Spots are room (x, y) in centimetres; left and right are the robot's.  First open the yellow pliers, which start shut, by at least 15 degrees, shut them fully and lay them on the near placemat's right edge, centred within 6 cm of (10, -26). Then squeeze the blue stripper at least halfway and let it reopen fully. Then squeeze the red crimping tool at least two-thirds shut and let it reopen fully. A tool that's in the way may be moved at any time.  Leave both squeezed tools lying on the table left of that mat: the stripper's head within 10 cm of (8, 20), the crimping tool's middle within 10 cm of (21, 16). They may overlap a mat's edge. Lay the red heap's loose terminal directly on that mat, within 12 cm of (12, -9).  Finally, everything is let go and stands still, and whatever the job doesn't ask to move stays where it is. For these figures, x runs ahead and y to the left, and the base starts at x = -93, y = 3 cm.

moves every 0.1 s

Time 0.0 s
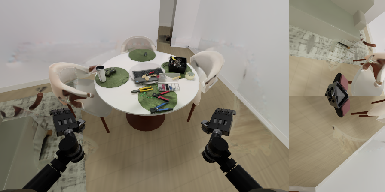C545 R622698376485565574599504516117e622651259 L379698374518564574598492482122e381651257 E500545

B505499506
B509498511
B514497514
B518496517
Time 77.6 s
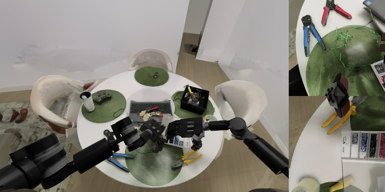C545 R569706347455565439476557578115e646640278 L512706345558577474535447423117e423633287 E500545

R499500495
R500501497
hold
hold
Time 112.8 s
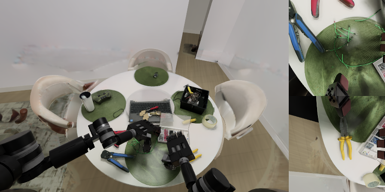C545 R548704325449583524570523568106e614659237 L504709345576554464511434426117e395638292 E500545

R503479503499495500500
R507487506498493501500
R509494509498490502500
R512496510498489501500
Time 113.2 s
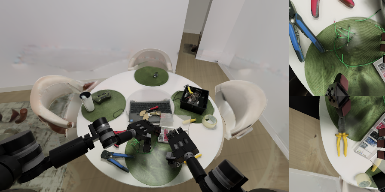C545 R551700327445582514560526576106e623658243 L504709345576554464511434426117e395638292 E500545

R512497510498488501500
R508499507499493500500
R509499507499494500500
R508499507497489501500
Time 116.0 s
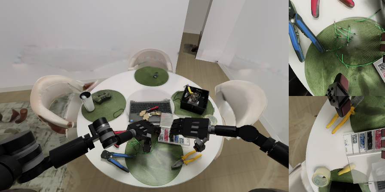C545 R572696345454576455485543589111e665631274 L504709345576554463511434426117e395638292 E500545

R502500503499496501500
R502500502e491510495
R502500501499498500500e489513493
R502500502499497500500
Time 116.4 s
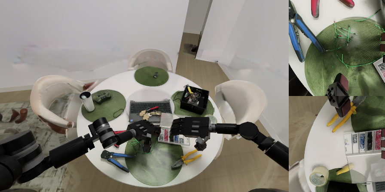C545 R573696346456576452481544588110e662634273 L504709345576554463511434426117e395638292 E500545

R502499502499497500500
R501499502
R501500502500498501500e490509496
R502500501e489510494
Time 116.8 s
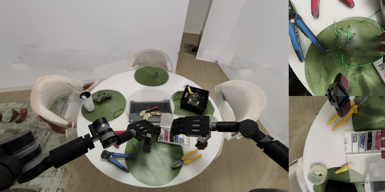C545 R574695347457575450478544587110e659636273 L504709345576554463511434426117e395638292 E500545

R501500500499498501500
R501500501
R501500502499498500500
hold
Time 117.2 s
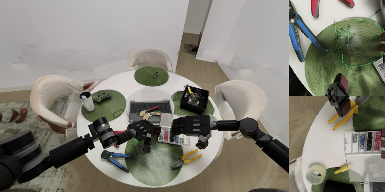C545 R574695348458575448475545586110e658636274 L504709345576554463511434426117e395638292 E500545

R501500501500498500500
R502500501e494503500
R501499502499498500500e494504501
R501500501
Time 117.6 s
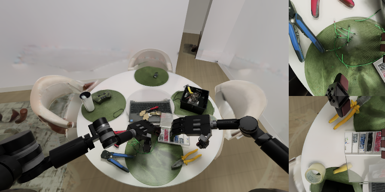C545 R575695348460574447473546584110e656637275 L504709345576554464511434426117e395638292 E500545

hold
hold
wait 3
R498503502500499502500
R496507505500499503500
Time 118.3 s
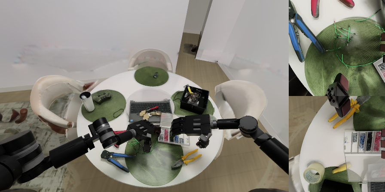C545 R575696349459574446471545584110e655638275 L504709345576554463511434426117e395638292 E500545

R491513508499499505500 L500501500
R488518511499499507500 L500501500
R487519510498500507500 L500501500
R489519509497500506500 L500502500
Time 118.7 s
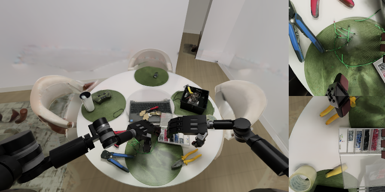C545 R570703354453569445466543583111e647641277 L504709346576553464511434426117e395638292 E500545

R492517507497500504500
R495515505497500502500
R497511503 L500501499
R498507502
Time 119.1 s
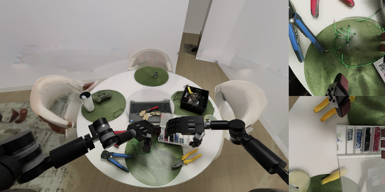C545 R569709356451566443464545582111e640642280 L504709345576554464511434426117e395638292 E500545

R499504500
hold
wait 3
R500503500499500500500
R500506500
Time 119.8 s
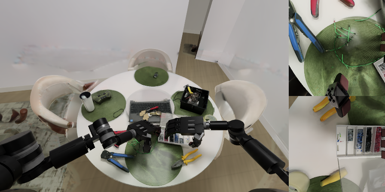C545 R569710356451565442464546582111e639642280 L504709345576554464511434426117e395638292 E500545

R499506500499500500500
R499506500498500500500
R500504499
R500502498
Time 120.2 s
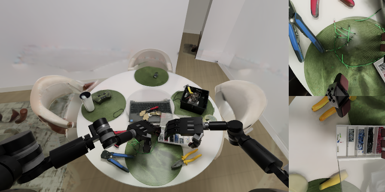C545 R568712355451564441464547581111e638642281 L504709345576554464511434426117e395638292 E500545

R499501498
R499501498
R500501498
R500501498
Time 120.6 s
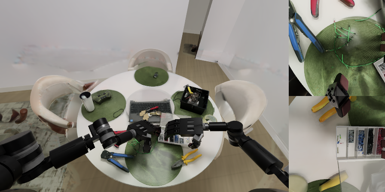C545 R568713355451564441464547581111e638642280 L504709345576554464511434426117e395638292 E500545

hold
hold
hold
hold
R500500499
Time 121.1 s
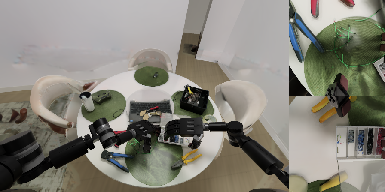C545 R568713354451564441464547581111e638642280 L504709345576554464511434426117e395638292 E500545

R500500497
R500494495498501500500
R499487493497501500500
R499492493
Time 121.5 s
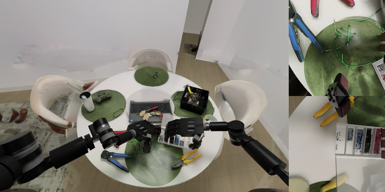C545 R568710352451563440465549580111e641642279 L504709345576554464511434426117e395638292 E500545

R499498493499500500500
R499500492
R499500492
R500500495
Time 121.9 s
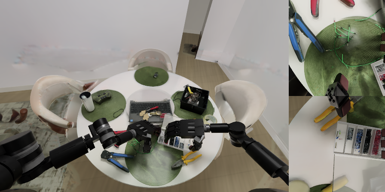C545 R567709349451562439465550579111e642643277 L504709345576553464511434426117e395638292 E500545

hold
hold
hold
hold
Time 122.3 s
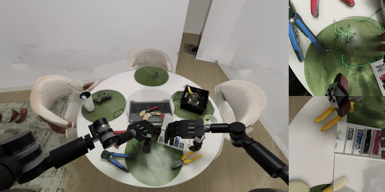C545 R567709348451562439465550579111e643643277 L504709345576553464511434426117e395638292 E500545

hold
hold
hold
hold
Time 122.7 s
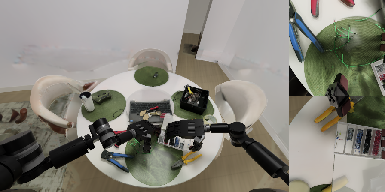C545 R567709348451562439465550579111e643643276 L504709345576553464511434426117e395638292 E500545

hold
hold
R500500494501502500500
R501499488501505500500
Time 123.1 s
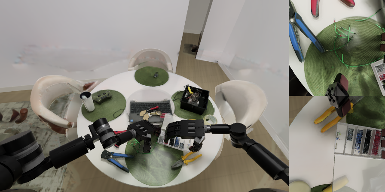C545 R567709348450562440466549580111e644643275 L504709345576553464511434426117e395638292 E500545

R502499482501508500500
R503498478501510500500
R506499477501507500500
R509501478501504499500
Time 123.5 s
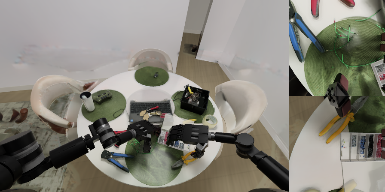C545 R569708338443563448477548585111e652646261 L504709345576554463511434426117e395638292 E500545

R509503482
R509504485501500500500
R505508492
R501511497
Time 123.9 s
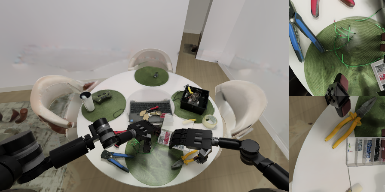C545 R572711334442564449478547585111e655646255 L504709345576554463511434426117e395638292 E500545

R500507501
R501504503 L500501501
R502502507500498500500 L501501502
R503501510500496500500 L501500503
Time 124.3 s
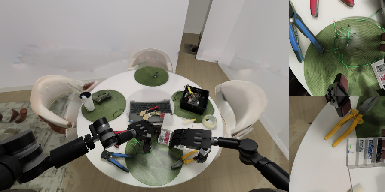C545 R573712336443564448476547585111e653646257 L504710346576553464511434426117e396637293 E500545

R504500512500496500500 L501500504
R505500512500496500500 L501500505
R505500512501496500500e491500513 L500500505
R504500512501496500500e490500513 L500500504
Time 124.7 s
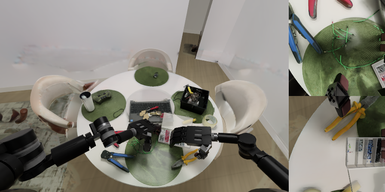C545 R575712340447564445470547583110e650646263 L504710348576553463511434426117e396636294 E500545

R503500511500497500500 L501500504
R502500509500498500500 L501500503
R501500504 Le501502497
hold
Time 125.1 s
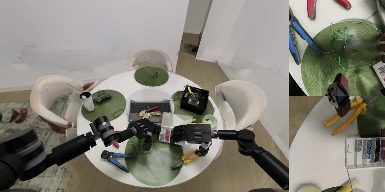C545 R576712343448564443468547582110e648645267 L505710349576554464511434425117e397636294 E500545

hold
hold
hold
R500498500 L500498500
R500497500500499500500 L500496500
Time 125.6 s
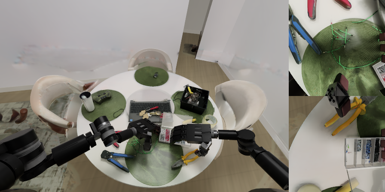C545 R575712343449564443468547582110e649645267 L505709348576554463511434426117e397636294 E500545

R500493500 L500490500
R500490501500499499500 L500486501
R501492505501499499500 L502486500
R501495508503500500500 L503487499501498500500
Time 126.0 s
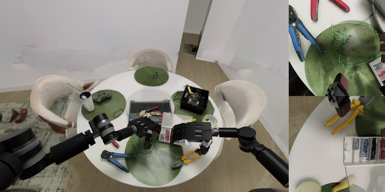C545 R576708344450565443467546582110e650644268 L505704348576554464511434426117e397636294 E500545

R500498505 L502491499
R500499506502500500500 L506497495501496500500
R500498510503500499500 L511501494502493501500
R500498508 L511501493502495501500
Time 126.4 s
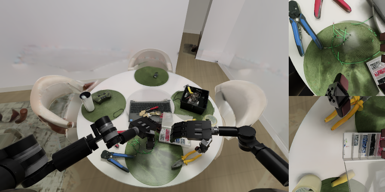C545 R576708347450567446468544584110e649644269 L507703347578555470517436425117e400639289 E500545

R500499505 L510501493502495501500
R500500504502500500500 L511503493502493501500
R500500504 L511502492502495500500
L510502493502495501500
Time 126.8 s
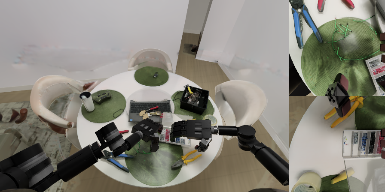C545 R576707349450569447468542585110e649643269 L512703344580557480525439425117e408643281 E500545

L511503493502493501500e525508474
L511502493502494501500e523507475
L510503492501495501500
L509502493501495501500
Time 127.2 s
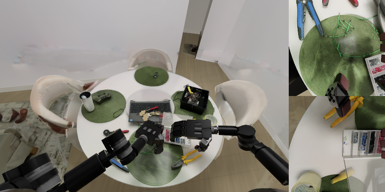C545 R576707349450569447468542585110e649643269 L516704342580559489533442426117e417645273 E500545

L508502494501495501500
L507501495501496500500
L506501495501497500500
L506502496501497501500
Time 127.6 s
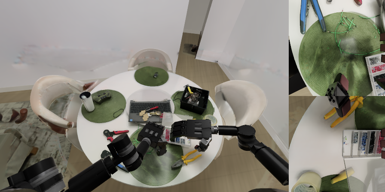C545 R576707349450569447468542585110e649643269 L519705340580560495538443427117e423645269 E500545

L506502496501497501500
L505501496501497501500
L505501497501497501500
L505501497
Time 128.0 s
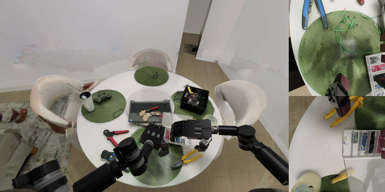C545 R576707349450569447468542585110e649643269 L521705339580560500541445428117e428643266 E500545

L502501498
L501502498501498500500
L502502498e508499492
L503502497500499501500
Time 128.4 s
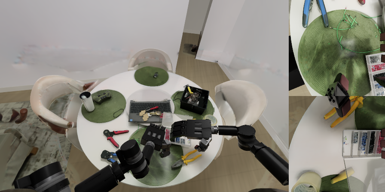C545 R576707349450569447468542585110e649643269 L522705338579561502543446428117e430643264 E500545

L503502498500498501500
L503501498
L502501498500499500500
L502501499
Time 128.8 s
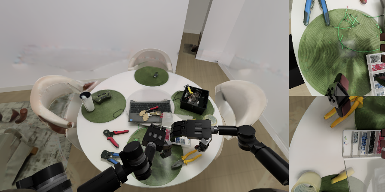C545 R576707349450569447468542585110e649643269 L523706337579561504545446429117e432642263 E500545

L502501499501499500500
L502501498
L501502498500499501500
L501502499
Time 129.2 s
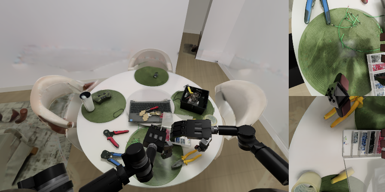C545 R576707349450569447468542585110e649643269 L524706337579561505546447429117e434642262 E500545

L501501499
L501502499500499500500
L501503499
L500503499
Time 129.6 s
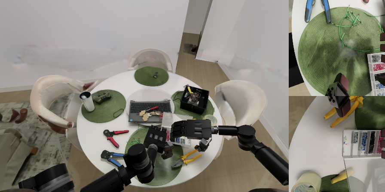C545 R576707349450569447468542585110e649643269 L525707337579561506547447429117e435641262 E500545

L500502500
hold
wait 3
L499501500
L499502500500501500500
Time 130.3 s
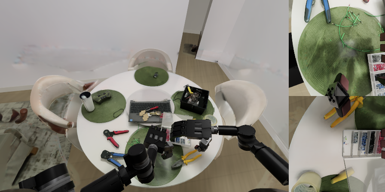C545 R576707349450569447468542585110e649643269 L525707337579561506547447429117e435641262 E500545

L499503500500502500500
L499503501
hold
L500502500500501500500
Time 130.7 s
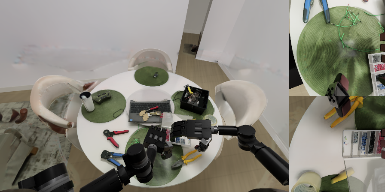C545 R576707349450569447468542585110e649643269 L524708337579561504545447428117e434641262 E500545

L500502500
L499503500
L499503500
L499503500500501500500
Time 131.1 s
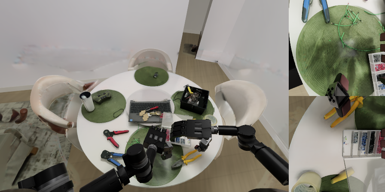C545 R576707349450569447468542585110e649643269 L524709337579561504545447428117e434642262 E500545

L499503500
L499502500
L500502500
L500503500
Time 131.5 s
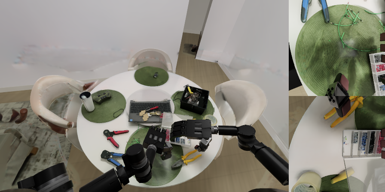C545 R576707349450569447468542585110e649643269 L524710337579561503544447428117e433642262 E500545

L500503500e502501495
L500503500e502501494
L500503499
L500503500
